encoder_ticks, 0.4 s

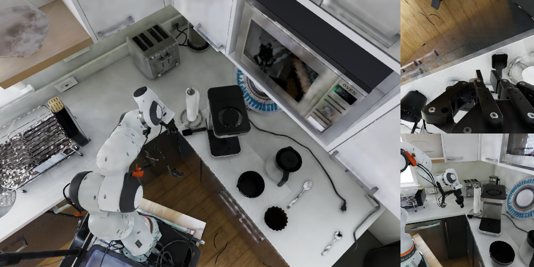R joints -28 -1 40 -128 -26 122 87, 511 24 341, 2 -38 -92, 88 45 -17, 20. Camera 59 -294 1513, 38 15 -91, 36 -93 0
1728,2034,2501,593,1756,3432,3038,20

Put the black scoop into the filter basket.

1799,2290,2482,771,1566,3363,3053,20
